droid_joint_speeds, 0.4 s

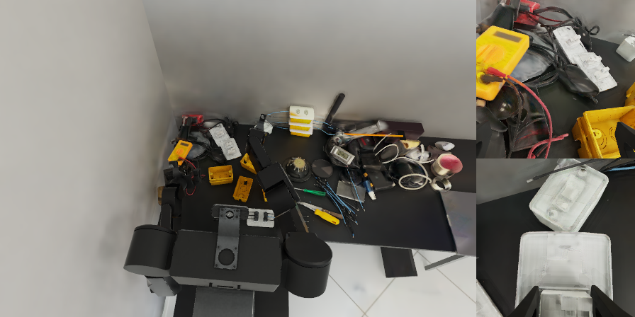R joints -52 -5 35 -45 -28 -40 54, 668 -76 96, 58 -7 -81, -23 -97 -8, 39. L joints -2 -4 7 114 23 0 -49, 433 219 138, 90 -17 -41, -5 -95 30, 99. Camera -173 -35 1221, 53 3 -85, 7 -100 1

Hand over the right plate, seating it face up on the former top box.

[0.27, 0.13, -0.19, -0.65, -0.44, 0.00, -0.02, 0.74, 0.04, 0.06, 0.17, -0.01, 0.63, 0.06, -0.25, 0.01]
